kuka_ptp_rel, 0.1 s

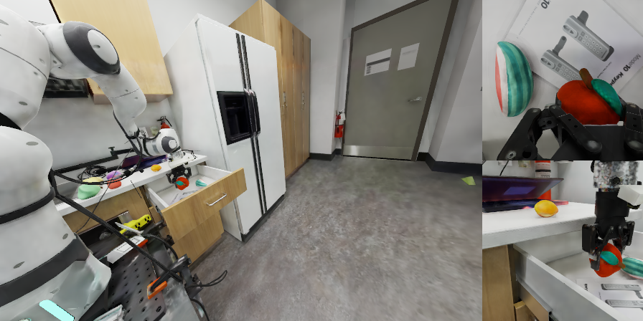R joints 40 31 4 -121 -3 151 -44, 401 397 100, -3 -1 -100, -100 0 3, 69. Camera 193 -447 452, 62 72 -31, 72 -68 -15

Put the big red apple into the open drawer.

PTP_REL {A1 -0.04, A2 0.44, A3 0.02, A4 0.13, A5 -0.10, A6 0.30, A7 -0.19}
GRIP(28.4)
